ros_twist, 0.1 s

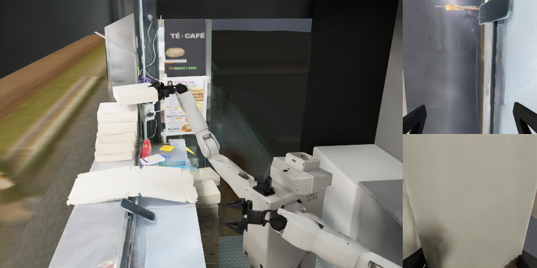R 253 -933 431, 98 -19 -2, 2 0 100, 62. L 401 114 144, 75 -67 1, 1 0 -100, 89. Base. Head -52 9. Camera 1191 1175 980, -50 -80 -34, -85 53 0

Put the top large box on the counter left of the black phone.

right_twist: {linear: {x: -0.013, y: 0.002, z: 0.016}, angular: {x: 0.00, y: 0.00, z: 0.00}}
right_gripper: {position: 0.058}
left_twist: {linear: {x: 0.000, y: 0.000, z: 0.000}, angular: {x: 0.00, y: 0.00, z: 0.00}}
left_gripper: {position: 0.089}
cmd_vel: {linear: {x: 0.000, y: 0.000}, angular: {z: 0.00}}
head: {pan: 0.00, tilt: 0.00}
